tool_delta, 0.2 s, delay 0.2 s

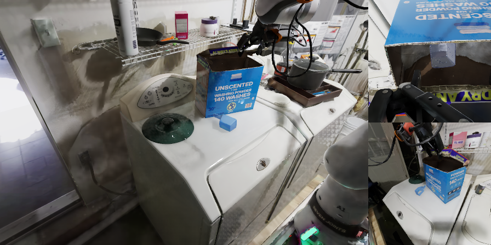R 287 251 878, -16 89 42, -94 -1 -33, 88. Camera 555, 1 58 81, 100 -1 0

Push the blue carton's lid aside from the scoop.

R506498393503514503501
